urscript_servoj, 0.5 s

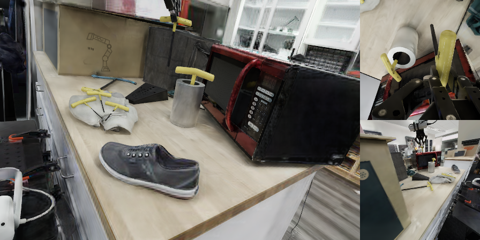R joints 17 14 -3 -82 -21 99 73, 653 73 348, 15 -34 -93, 85 53 -6, 19. Camera 144 -657 307, 61 70 -38, 79 -59 18
servoj([0.3050, 0.2426, -0.0586, -1.4315, -0.3730, 1.7296, 1.2816])
rq_move(199)

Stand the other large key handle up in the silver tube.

servoj([0.2160, 0.1823, -0.0886, -1.4981, -0.3531, 1.7755, 0.9955])
rq_move(255)
